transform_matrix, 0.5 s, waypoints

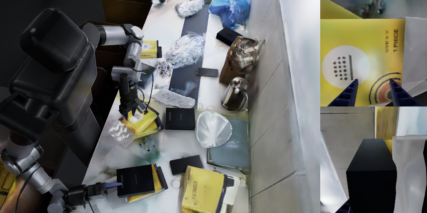R 257 -260 82, 94 35 0, 0 0 -100, 50. L 205 87 130, 5 -26 -97, -47 -86 20, 45. Camera 491 -474 1159, -11 54 -84, 98 21 0
right matrix: 0.354 0.004 0.935 0.257 -0.935 0.000 0.354 -0.260 0.002 -1.000 0.003 0.082; gripper: 0.050
left matrix: 0.882 -0.469 0.051 0.205 -0.442 -0.860 -0.256 0.087 0.164 0.203 -0.965 0.130; gripper: 0.045

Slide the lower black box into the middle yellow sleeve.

right matrix: 0.442 0.002 0.897 0.238 -0.897 -0.002 0.442 -0.246 0.003 -1.000 0.001 0.097; gripper: 0.007
left matrix: 0.882 -0.469 0.050 0.205 -0.442 -0.860 -0.256 0.087 0.163 0.203 -0.965 0.129
